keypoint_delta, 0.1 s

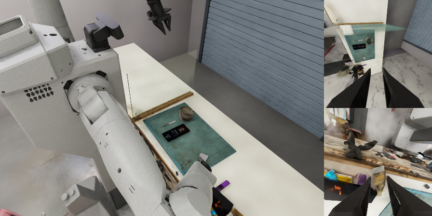R 159 952 418, 0 100 1, -77 0 64, 39. L 24 413 1009, 41 91 -1, 78 -34 52, 29. Camera 1214, 0 68 73, 100 0 0

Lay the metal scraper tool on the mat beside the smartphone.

R499503499503500496496499502 L500500500503498502496501497
